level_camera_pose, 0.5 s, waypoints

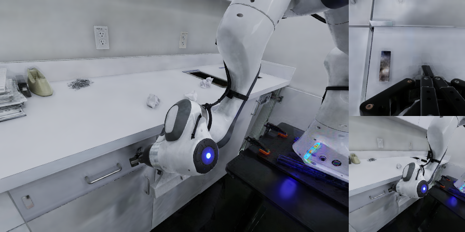R -84 440 465, -50 62 60, -77 0 -64, 0. Camera 327, 5 49 87, 99 -10 0
R479610366450562560423500436000

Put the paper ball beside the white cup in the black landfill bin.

R492597357455570556422500438040
